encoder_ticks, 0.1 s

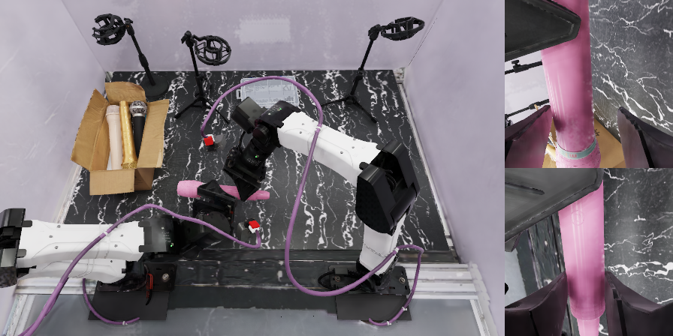R joints 46 107 91 -61 -37 -25, 192 23 139, -31 54 -78, 89 -11 -44, 33. L joints -78 61 29 -12 -45 51, 188 98 129, 80 -34 -49, -48 11 -87, 62. Camera -131 -17 834, 49 2 -87, 1 -100 -2
2571,3263,3087,1350,1626,1762,33,1161,2741,2377,1909,1533,2625,62

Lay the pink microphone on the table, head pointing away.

2569,3265,3083,1362,1628,1772,0,1112,2690,2411,1787,1489,2552,62
